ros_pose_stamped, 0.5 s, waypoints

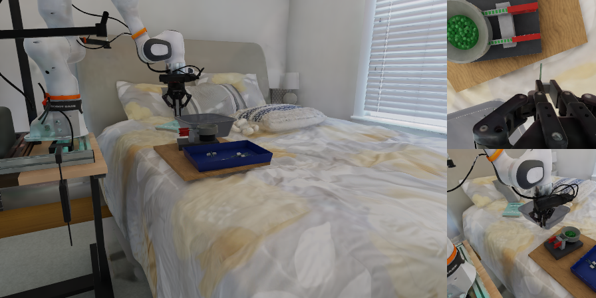R 447 -15 164, 2 -1 -100, -96 29 -2, 16. Camera 164 -1309 344, 35 90 -25, 93 -36 0
pose: {position: {x: 0.4470, y: -0.0155, z: 0.1640}, orientation: {x: -0.594, y: 0.804, z: -0.012, w: 0.004}}
gripper: {position: 0.0155}

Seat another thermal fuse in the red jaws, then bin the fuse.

pose: {position: {x: 0.5183, y: 0.0456, z: 0.1606}, orientation: {x: -0.541, y: 0.841, z: 0.000, w: 0.002}}
gripper: {position: 0.0001}
